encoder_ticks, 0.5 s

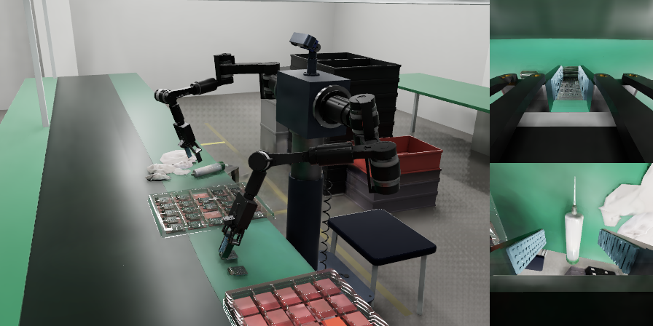R joints -5 51 -63 89 105 4, 406 -408 104, -32 -12 -94, 33 -94 0, 78. L joints 13 21 -104 114 -60 139, 507 376 42, 42 -1 -91, -1 -100 0, 25. Camera 914 1670 859, -33 -88 -34, -94 35 0
1993,2626,1330,3064,3247,2099,78,2199,2288,867,3343,1368,3625,25

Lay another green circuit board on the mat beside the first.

1993,2622,1331,3064,3246,2103,80,2217,2289,868,3359,1387,3624,15
